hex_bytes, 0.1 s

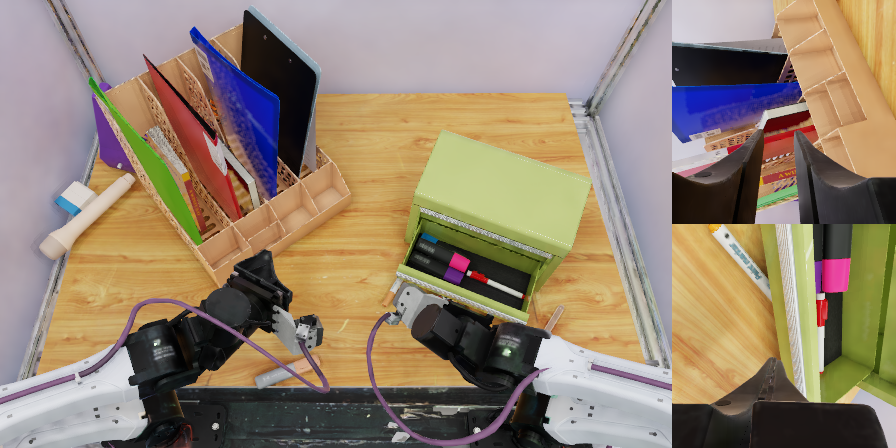R 211 884 341, -7 69 72, 43 -63 64, 0. L -114 777 388, 51 35 79, -10 93 -35, 22. Camera 972, -1 86 51, 100 1 0

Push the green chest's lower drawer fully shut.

7C78738827F67ED7FBFFF800800800800800800C31
